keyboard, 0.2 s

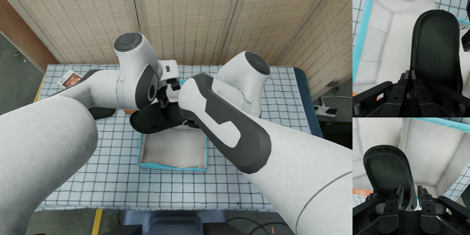R 32 627 254, -42 91 -1, 13 5 -99, 26. L -46 656 337, 20 98 4, 19 0 -98, 3. Camera 861, -1 93 38, 100 1 0

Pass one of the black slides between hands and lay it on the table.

R> a4 f3 w1 j1 L> d5 w2 x3
